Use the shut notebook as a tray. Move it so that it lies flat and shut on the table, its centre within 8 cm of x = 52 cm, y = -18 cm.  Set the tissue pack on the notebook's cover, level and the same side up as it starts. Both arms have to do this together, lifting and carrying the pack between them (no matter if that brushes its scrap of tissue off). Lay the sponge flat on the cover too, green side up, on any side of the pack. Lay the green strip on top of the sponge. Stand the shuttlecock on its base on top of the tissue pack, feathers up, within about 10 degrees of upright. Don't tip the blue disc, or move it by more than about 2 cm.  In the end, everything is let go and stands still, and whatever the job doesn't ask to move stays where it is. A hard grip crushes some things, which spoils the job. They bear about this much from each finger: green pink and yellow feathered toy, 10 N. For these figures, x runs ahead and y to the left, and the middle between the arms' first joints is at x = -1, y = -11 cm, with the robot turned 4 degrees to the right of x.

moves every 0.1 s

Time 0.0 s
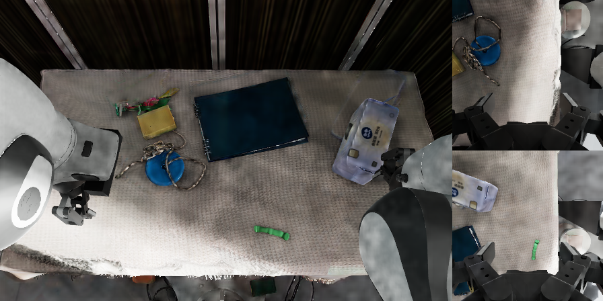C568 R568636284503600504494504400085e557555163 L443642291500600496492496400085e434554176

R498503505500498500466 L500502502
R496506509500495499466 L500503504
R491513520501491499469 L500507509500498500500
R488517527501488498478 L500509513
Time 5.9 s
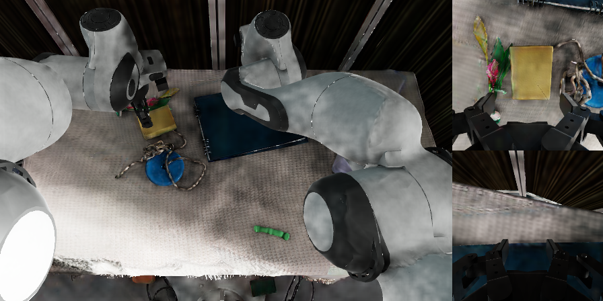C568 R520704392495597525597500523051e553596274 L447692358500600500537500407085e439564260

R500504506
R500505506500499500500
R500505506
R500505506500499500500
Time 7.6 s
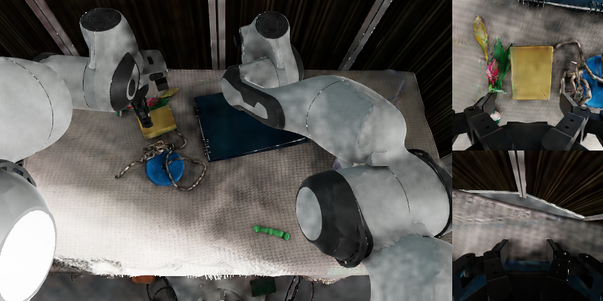C568 R521710397494597525597500525051e553605277 L447692358500600500537500407085e439564260

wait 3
R501500498 L500502499
R501499496 L500503498
R503499491 L500507497
R505499487499501500500 L500509497
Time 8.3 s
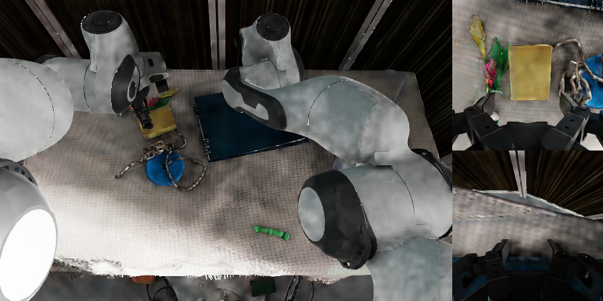C568 R521710395494597525597500525051e553602276 L447693357500600499537499407085e439564261

R508499482500504500500 L500514497
R510500479500506500500 L500515497
R512501473500506499500 L500517497
R512500471499507499500 L500518497
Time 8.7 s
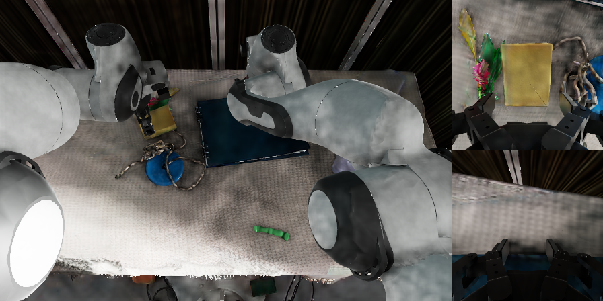C568 R525710387496597525598500517051e555594273 L447700356500600499537499407085e439566263

R512500469499508499500 L500518499
R511499470500507500500 L500517500
R509500472500507500500 L500513501
R509500475500506500500 L500509501
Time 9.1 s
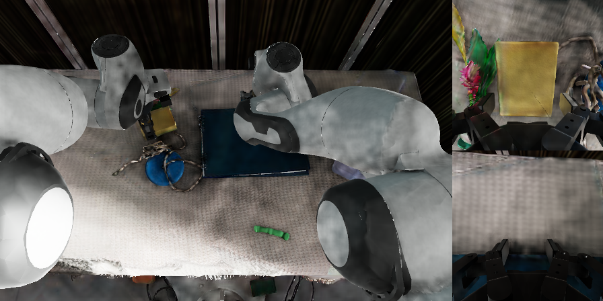C568 R529710376498597525600500507051e554585268 L447707356500600499537499407085e439569266

R505499482500504499500 L500506501
R504500485500503499500 L500504500
R504500487500503499500 L500503500
R504501487500503500500 L500503500
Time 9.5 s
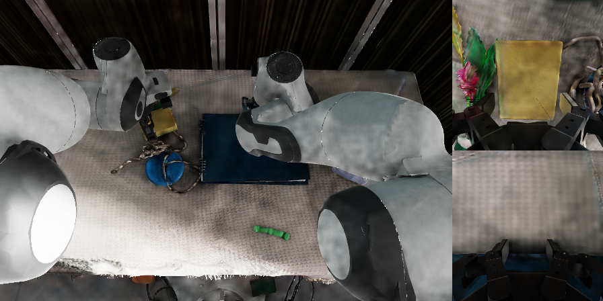C568 R530709371500597526600500502051e553582266 L447708356500600499537499407085e439570267

R503501488500503500500 L500502500
R502501492 L500502500
R501501492
R502501492499502500500 L500501500
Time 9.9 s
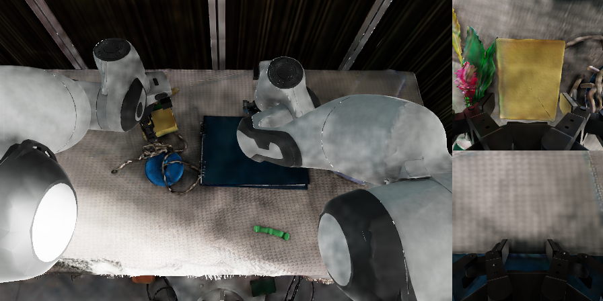C568 R531709368500597526600500500051e553580265 L447709356500600499537499407085e439570267

R502501490 L500502500
R502501491499502499500
R501501494
R501501496
